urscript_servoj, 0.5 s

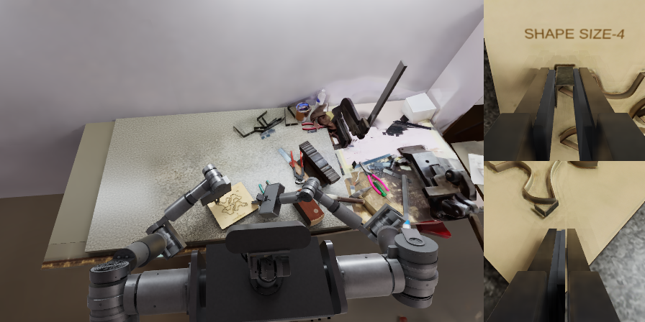R joints 136 -70 -144 -89 63 60 -22, 417 -22 37, 24 68 -70, 94 -34 -1, 0. L joints -118 -95 145 -96 -21 115 -91, 435 157 48, 0 1 -100, 47 -88 0, 9. Camera -95 45 1246, 53 -2 -85, -7 -100 -2
servoj([2.3659, -1.2250, -2.5049, -1.5571, 1.1056, 1.0459, -0.3832]) # right
rq_move(255) # right
servoj([-2.0543, -1.6604, 2.5371, -1.6826, -0.3743, 2.0117, -1.5831]) # left
rq_move(228) # left

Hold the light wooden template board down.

servoj([-2.0508, -1.6580, 2.5323, -1.6826, -0.3774, 2.0047, -1.5809]) # left
rq_move(245) # left
